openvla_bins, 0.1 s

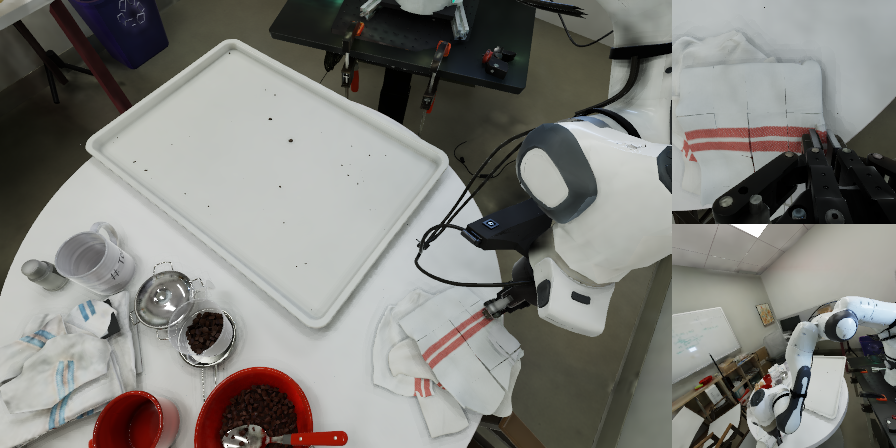R 258 143 597, -16 53 83, 88 -31 36, 9. Camera 636, 0 -46 -89

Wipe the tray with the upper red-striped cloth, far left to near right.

119 125 112 128 128 128 0
